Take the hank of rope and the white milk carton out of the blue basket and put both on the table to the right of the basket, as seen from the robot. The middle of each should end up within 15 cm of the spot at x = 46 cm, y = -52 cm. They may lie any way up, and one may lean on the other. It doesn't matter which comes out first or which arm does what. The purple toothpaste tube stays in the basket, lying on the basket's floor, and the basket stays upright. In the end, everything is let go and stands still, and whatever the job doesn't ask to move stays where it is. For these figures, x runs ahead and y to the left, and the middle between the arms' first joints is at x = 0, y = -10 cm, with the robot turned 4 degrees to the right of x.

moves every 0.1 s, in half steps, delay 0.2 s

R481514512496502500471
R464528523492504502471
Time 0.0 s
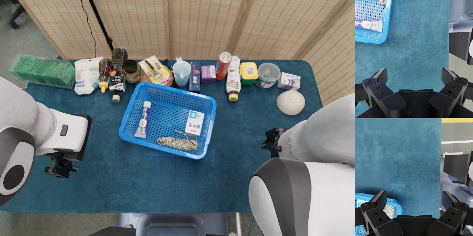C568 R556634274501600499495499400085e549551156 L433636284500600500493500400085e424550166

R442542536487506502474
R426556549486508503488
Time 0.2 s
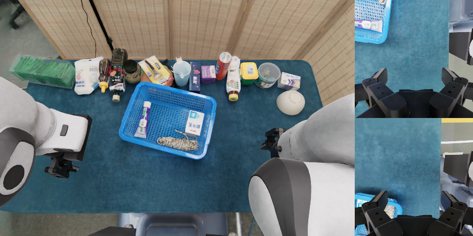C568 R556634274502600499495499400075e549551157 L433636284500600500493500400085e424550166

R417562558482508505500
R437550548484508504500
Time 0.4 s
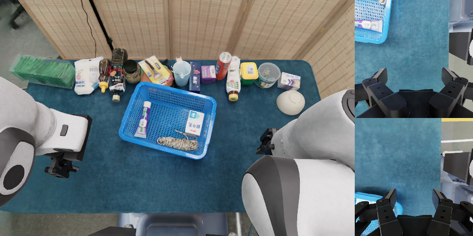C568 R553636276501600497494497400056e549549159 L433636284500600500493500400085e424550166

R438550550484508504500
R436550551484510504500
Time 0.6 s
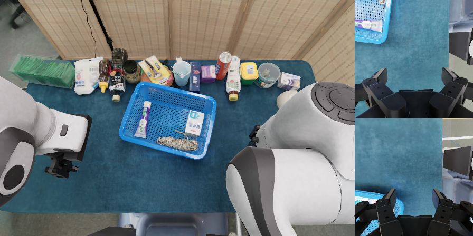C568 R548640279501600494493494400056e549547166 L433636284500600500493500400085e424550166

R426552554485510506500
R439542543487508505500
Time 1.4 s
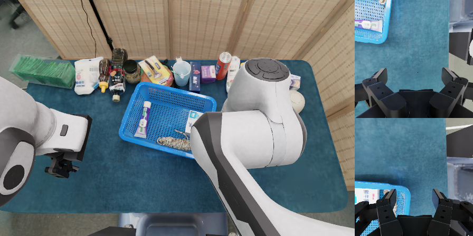C568 R532652290498598482487482402056e548542191 L433636284500600500493500400085e424550166

R423556551485510506500
R436546542487508505500
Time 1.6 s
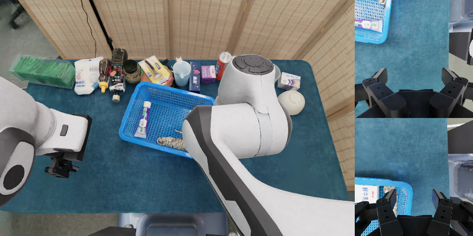C568 R528655292498598479486479403056e548543198 L433636284500600500493500400085e424550166

R432550544487508505500
R429552545485510506500
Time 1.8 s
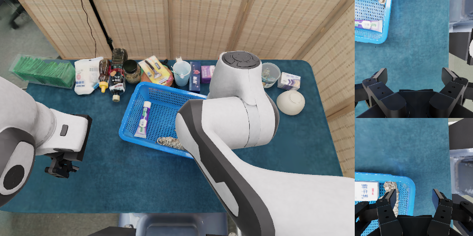C568 R524658295497597477485476404056e547543204 L433636284500600500493500400085e424550166

R422554549485512506500
R435544540487510505500
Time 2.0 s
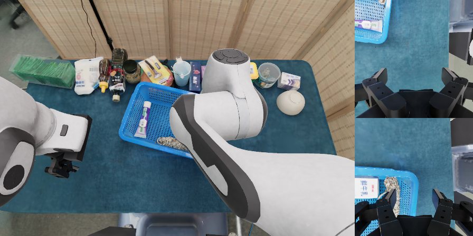C568 R520662298496597474484474405056e547544210 L433636284500600500493500400085e424550166

R433548541487510505500
R436546537484508504500
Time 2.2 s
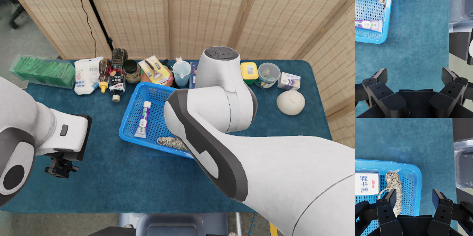C568 R516665301495596472482471406056e546546216 L433636284500600500493500400085e424550166

R435542536484508504500
R440538531484508504500
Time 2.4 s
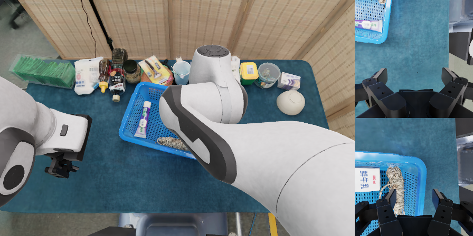C568 R512668303494595470481469407056e545548222 L433636284500600500493500400085e424550166

R448532526487508505500
R456526520488508504500
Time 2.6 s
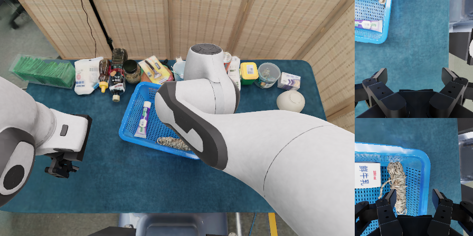C568 R508671306493594468480467408056e545550227 L433636284500600500493500400085e424550166

R464522516490506503500
R466516513490506503500
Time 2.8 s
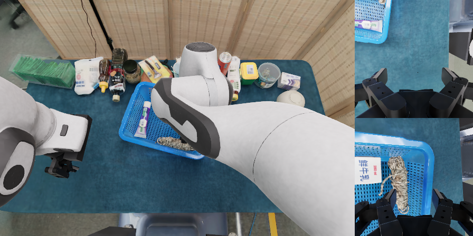C568 R505673308493594466479465409056e544552231 L433636284500600500493500400085e424550166

R467514510490506503500
R469514509492506502500
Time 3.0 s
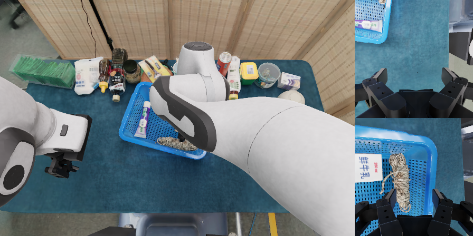C568 R504674309492593465479464409056e543554234 L433636284500600500493500400085e424550166

R471514508492506502500
R470516507492506502500
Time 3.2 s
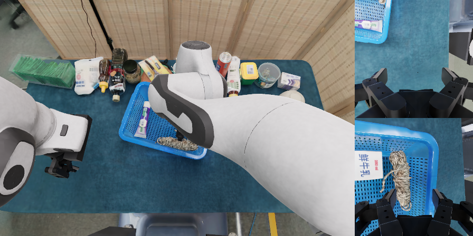C568 R503675310492593464478463410056e543555236 L433636284500600500493500400085e424550166

R473514505492504502500
R477510503492504502500
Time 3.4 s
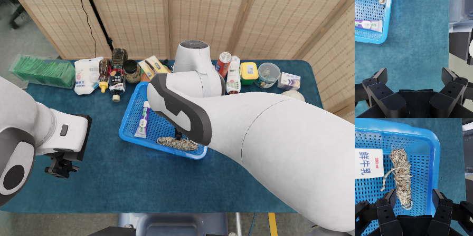C568 R502676311491593463478462410056e543556237 L433636284500600500493500400085e424550166

R482508500493504504500
R484506499495504503500
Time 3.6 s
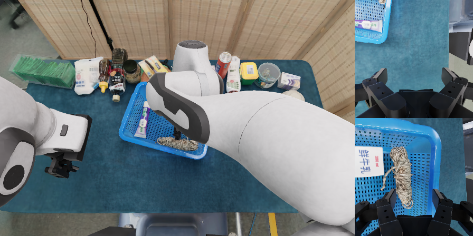C568 R501677311491592463478462410056e542556238 L433636284500600500493500400085e424550166

R486504498495504503500
R487504497495504503500
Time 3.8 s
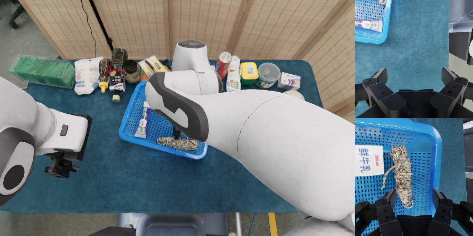C568 R500677312491592462478461411056e542557239 L433636284500600500493500400085e424550166

R487504497495504503500
R493504499
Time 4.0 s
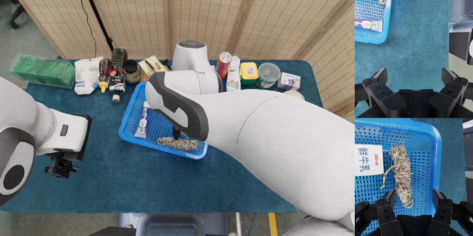C568 R500677312491592462477461411056e542557239 L433636284500600500493500400085e424550166

R496502500
hold
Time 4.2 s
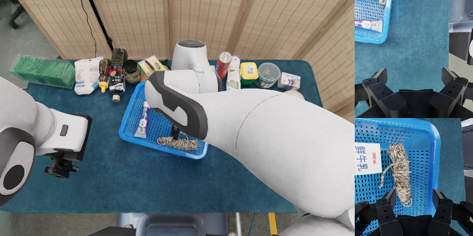C568 R499677311490591461477460412056e542558239 L433636284500600500493500400085e424550166

hold
hold
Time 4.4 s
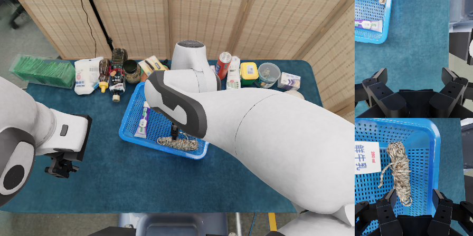C568 R498678311489591460476459412056e542558240 L433636284500600500493500400085e424550166

hold
hold
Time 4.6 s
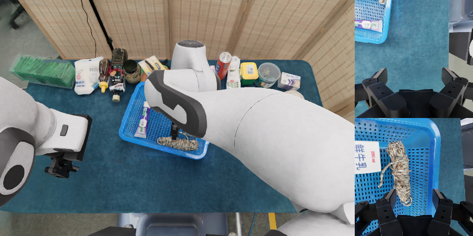C568 R498678312489591460476459412056e542558240 L433636284500600500493500400085e424550166

hold
hold
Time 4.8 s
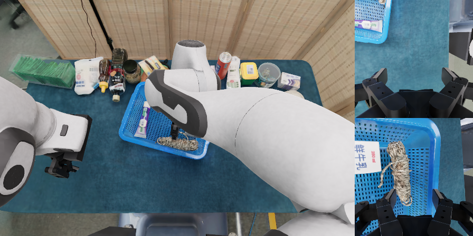C568 R498677312489591460476459412056e542558240 L433636284500600500493500400085e424550166

hold
R497520499502498499500
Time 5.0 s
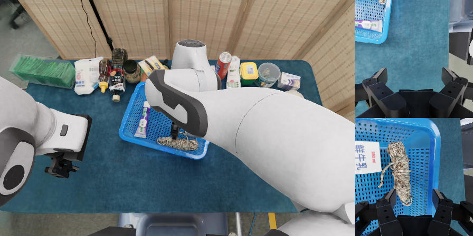C568 R498677312489591460476459412056e542558240 L433636284500600500493500400085e424550166

R496540500
R490570503502496499500
R487596505
R488596504502494499500
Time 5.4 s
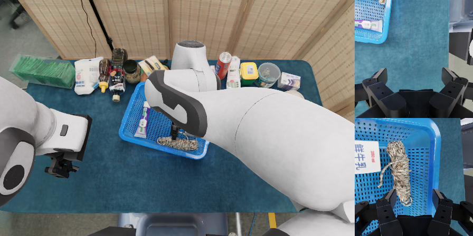C568 R498679312489591460476458412056e542559241 L433636284500600500493500400085e424550166

R490602503501494497500
R491602505503492496500
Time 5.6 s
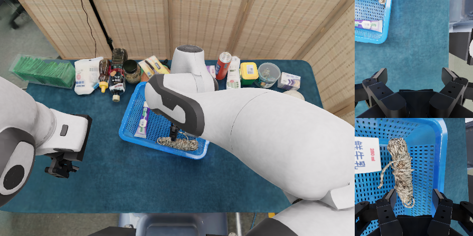C568 R497684312488591460476458412056e542561244 L433636284500600500493500400085e424550166

R496574509505492497500
R499566512505492497500
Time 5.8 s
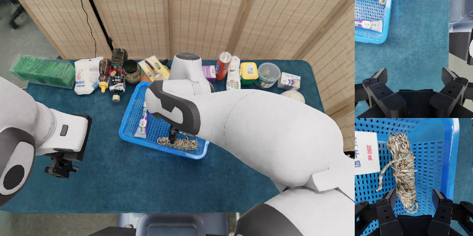C568 R496691311488590458476457413056e541564247 L433636284500600500493500400085e424550166

R504558512507492496500
R506552512506490495500
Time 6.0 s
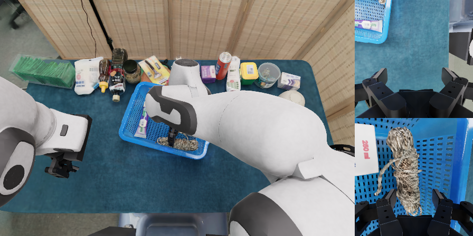C568 R495697310487590458476456413056e540566249 L433636284500600500493500400085e424550166

R508552512506490495500
R509548509506490495491
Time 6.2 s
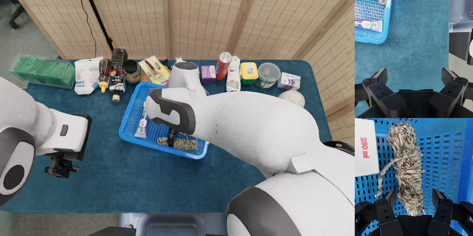C568 R494700310487590458476456413056e540568251 L433636284500600500493500400085e424550166

R510548506506490495491
R510540506506490495460
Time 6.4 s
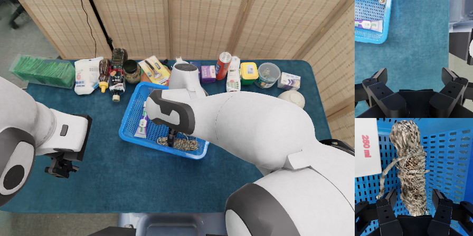C568 R494702311487590459476456413055e540569252 L433636284500600500493500400085e424550166

R513530507506490495460
R513522507506488495460
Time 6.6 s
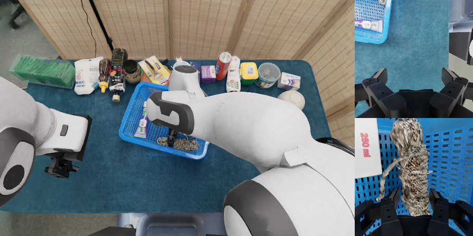C568 R494704311487590459476456413046e540570253 L433636284500600500493500400085e424550166

R514520509506488495467
R514520509506488495466
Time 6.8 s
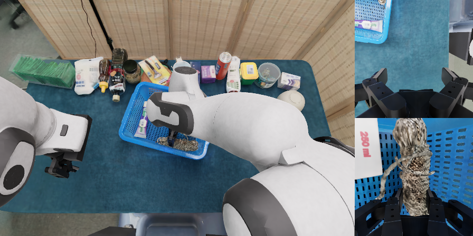C568 R494705310486590458476456413034e540570253 L433636284500600500493500400085e424550166

R514520509506488495466
R511518508504490495490
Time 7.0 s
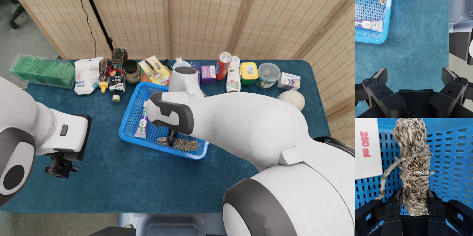C568 R494705310487590459476457413034e540570253 L433636284500600500493500400085e424550166

R511516508504494495490
R511516508504496498490
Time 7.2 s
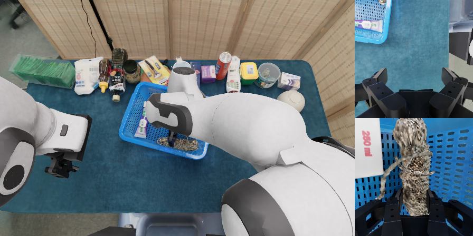C568 R494705310488590459477457412034e539570253 L433636284500600500493500400085e424550166

R513516507
R513496504
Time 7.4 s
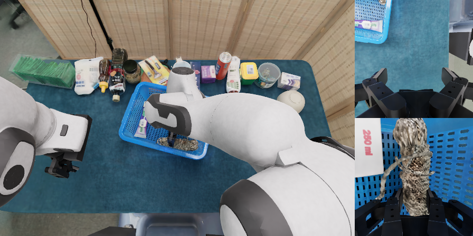C568 R494705311489591459478458412034e539570253 L433636284500600500493500400085e424550166

R514476502
R513438500
R514400497
R513366495
R511344495
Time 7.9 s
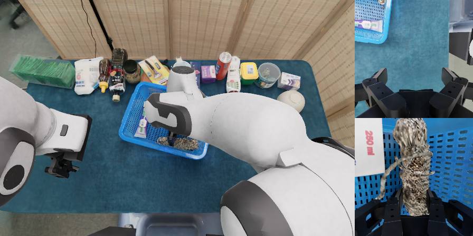C568 R494703311489591460478458412034e539569252 L433636284500600500493500400085e424550166

R510338493
R507342492
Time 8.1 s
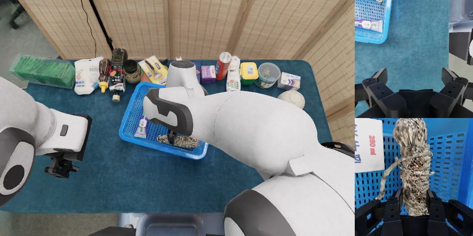C568 R494696312490591460479459411034e539566249 L433636284500600500493500400085e424550166

R503388489
R503432487
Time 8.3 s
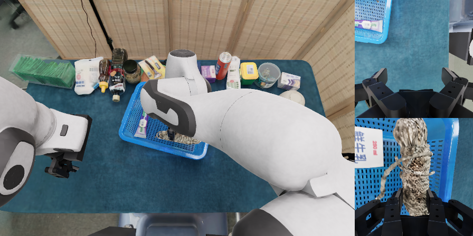C568 R495684312491591461480460411034e540561244 L433636284500600500493500400085e424550166

R500470487
R499490485495506503490
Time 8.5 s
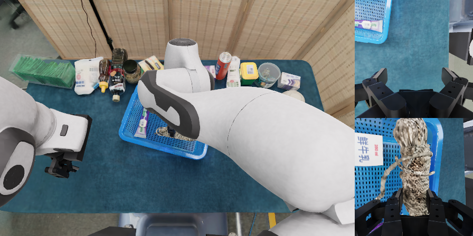C568 R495676313492592462481461410034e541558240 L433636284500600500493500400085e424550166

R497494486495506503490
R497494486495506503490
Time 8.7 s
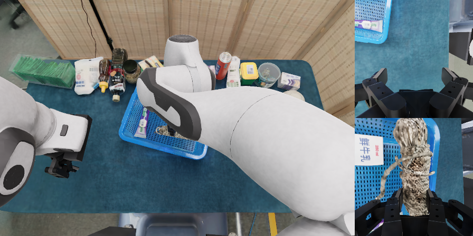C568 R495674313492592462481461410034e541557239 L433636284500600500493500400085e424550166

R496494488496504502490
R497496490
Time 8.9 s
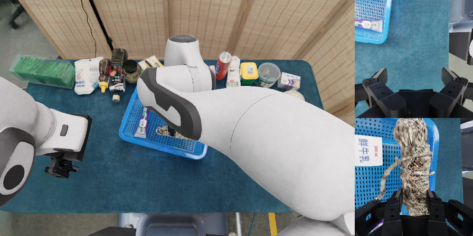C568 R496674312492592461480460410034e541557239 L433636284500600500493500400085e424550166

R496496493
R497496495
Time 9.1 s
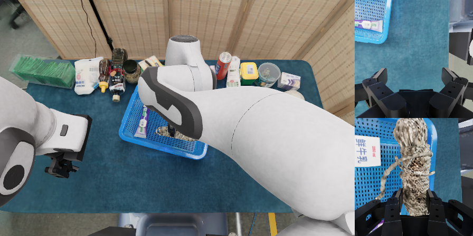C568 R496674312491591460480459411034e541557239 L433636284500600500493500400085e424550166

R499496498
R502496499
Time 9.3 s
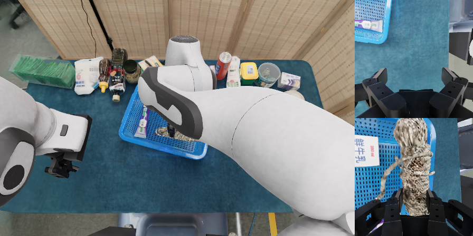C568 R495674311491591460479459411034e541557239 L433636284500600500493500400085e424550166

R502496499
R502496499
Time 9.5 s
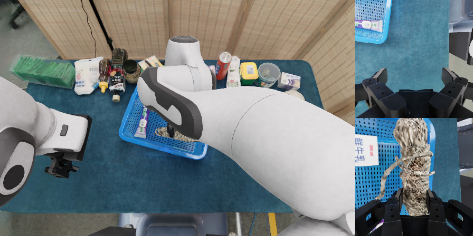C568 R495674311491591460479459411034e541557239 L433636284500600500493500400085e424550166

R502496499
R502496499
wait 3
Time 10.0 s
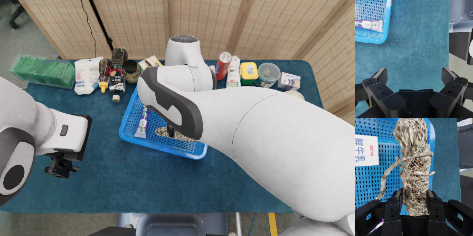C568 R495673311491591460479459411034e541557239 L433636284500600500493500400085e424550166

hold
hold
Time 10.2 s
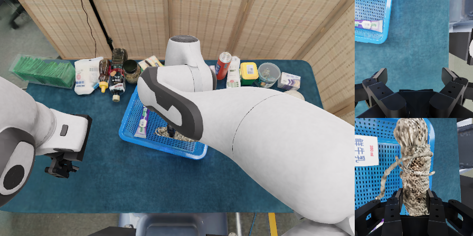C568 R495673311491591460479459411034e541557238 L433636284500600500493500400085e424550166

hold
R525500496500498500490
R550500492500494500490
R579500488500490500490
R598500486500486500490
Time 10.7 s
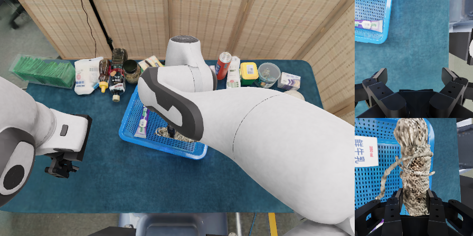C568 R496673311491591460479459411034e542557238 L433636284500600500493500400085e424550166

R609498485502484499490
R583498487504486498490
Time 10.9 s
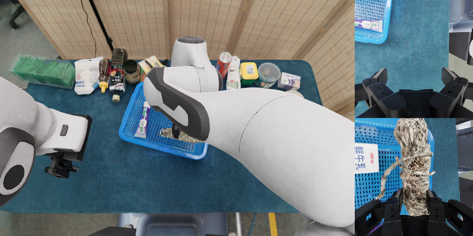C568 R501673310490591459480458411034e543556237 L433636284500600500493500400085e424550166

R583498487503484496490
R585500486503482496490
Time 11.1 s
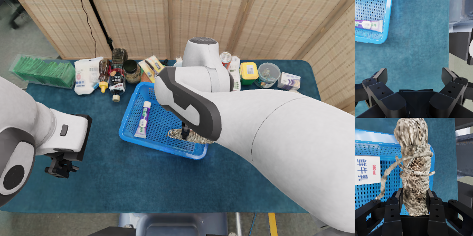C568 R508673309490591459481458411034e545555236 L433636284500600500493500400085e424550166

R598500486503480496490
R580502490503482496490
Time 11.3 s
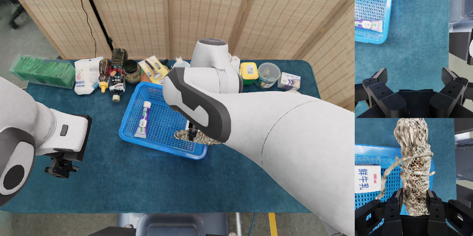C568 R513673308490591459483458411034e546554234 L433636284500600500493500400085e424550166

R587500489503482496490
R591500489504482495490
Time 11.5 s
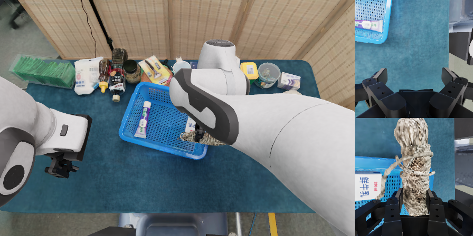C568 R519673307491591458485458411034e547553233 L433636284500600500493500400085e424550166

R601500486504480494490
R580498490504482495490
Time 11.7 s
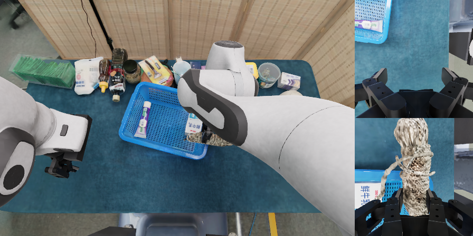C568 R524673306492591458487458410034e548552231 L433636284500600500493500400085e424550166

R585500490503482496490
R588502491503482496490
